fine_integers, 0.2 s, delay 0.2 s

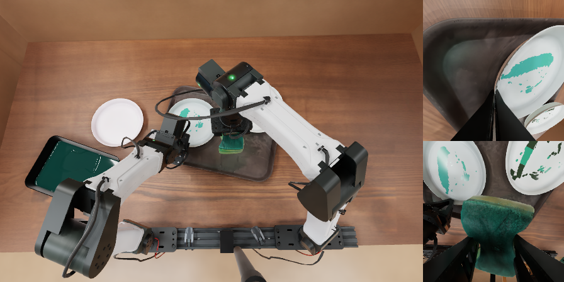R 294 -15 163, -1 -1 -100, 7 -100 1, 47. L 298 137 25, 35 -14 -93, 87 -31 37, 3. Camera 61 32 794, 31 1 -95, -2 -100 -1
29443,-1465,16255,31315,1136,-204,4654,29775,13678,2536,22985,16111,3017,283

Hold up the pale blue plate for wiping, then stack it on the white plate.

29426,-1461,16255,31317,1120,-220,4136,30321,12645,7245,22685,15664,3408,0
